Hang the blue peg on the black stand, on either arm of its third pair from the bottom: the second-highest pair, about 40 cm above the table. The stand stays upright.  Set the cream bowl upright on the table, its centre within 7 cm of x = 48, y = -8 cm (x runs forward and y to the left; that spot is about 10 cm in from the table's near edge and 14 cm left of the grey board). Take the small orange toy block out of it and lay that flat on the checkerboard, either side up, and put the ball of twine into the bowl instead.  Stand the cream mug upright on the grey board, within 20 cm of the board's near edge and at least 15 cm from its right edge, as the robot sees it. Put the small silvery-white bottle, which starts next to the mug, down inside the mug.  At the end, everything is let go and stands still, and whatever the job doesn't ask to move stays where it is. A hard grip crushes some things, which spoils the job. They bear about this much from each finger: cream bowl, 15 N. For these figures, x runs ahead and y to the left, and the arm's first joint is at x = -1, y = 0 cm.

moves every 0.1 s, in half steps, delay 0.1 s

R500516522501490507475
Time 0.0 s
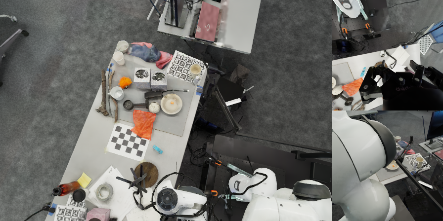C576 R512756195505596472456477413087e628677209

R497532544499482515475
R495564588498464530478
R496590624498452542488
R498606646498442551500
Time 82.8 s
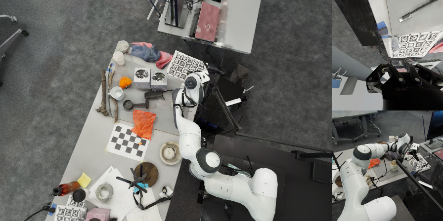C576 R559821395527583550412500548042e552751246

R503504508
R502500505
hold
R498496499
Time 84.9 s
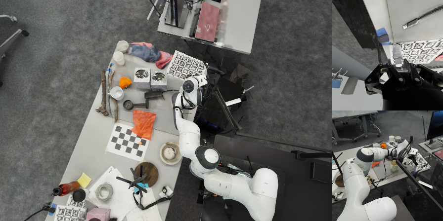C576 R559835394528583548412502548050e553756248

R501502516
R502502514
R502504513
R503504508
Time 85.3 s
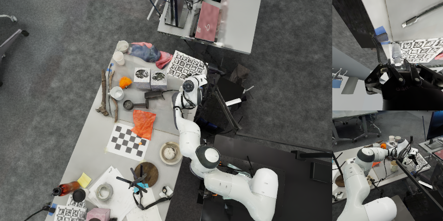C576 R559835395528582549412501548050e553756249

R502504505
hold
hold
hold
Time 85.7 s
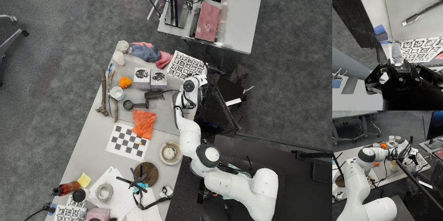C576 R559835396528582550412500548050e554756249

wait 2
R501500498500500500460
R501500498500500500460
R501500498500500500460
R501500498500500500463
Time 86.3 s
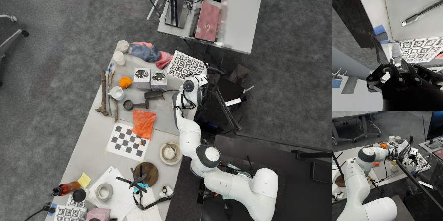C576 R559835396528582550412500548027e554757249

R501500498500500500473
R501500498500500500473
R501474498500500500473
R499450497
R483414476
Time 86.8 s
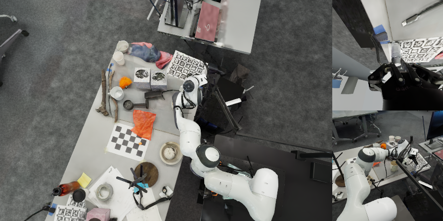C576 R559835396528582550412500548027e553756249

R468386449
R442384404
R425392363492502503490
R416406338491502504490
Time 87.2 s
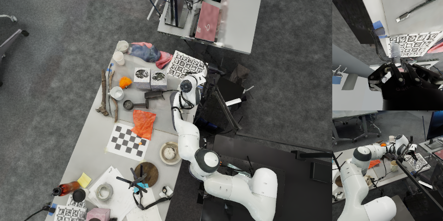C576 R551819392528579554412500547027e550751240

R417418327491504504490
R420438325491504504490
R424452327492504503490
R433472339492504503490
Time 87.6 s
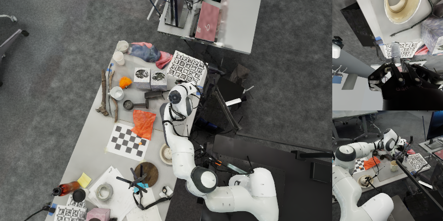C576 R535809370527580554411499546027e546745221

R439486350492504503490
R460492382492506503490
R477494411493506501490
R498490447493506501490
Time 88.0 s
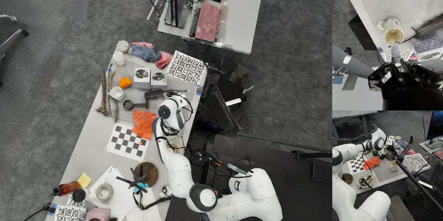C576 R524808352527580553411499546027e546744206

R511490470493504501490
R517488484493504501490
R516488486493504501490
R512490486493502501490
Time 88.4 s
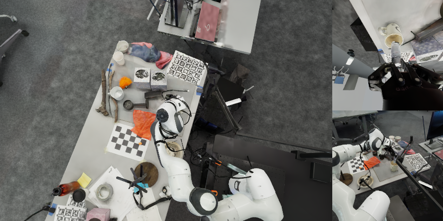C576 R524808350528580553412500547027e546744203

R510490485495502502490
R507490486495502502490
R505494487
R500496487
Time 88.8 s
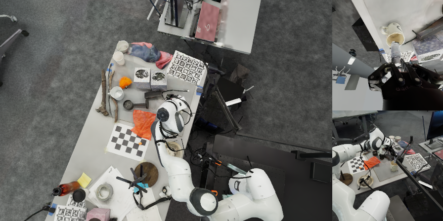C576 R525807349529581551413500548027e546743203

R498498490
R497500494
hold
hold
